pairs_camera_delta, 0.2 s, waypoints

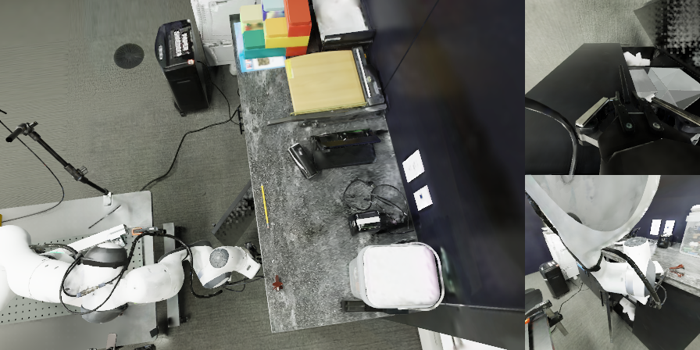R -17 361 1536, 39 23 89, -15 -94 30, 29. Camera 1427, 0 -30 -95

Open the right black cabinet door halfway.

position x=+0 y=-1 z=+2 rotation rx=+0.0 ry=+0.0 rz=+0.1 grip=-1
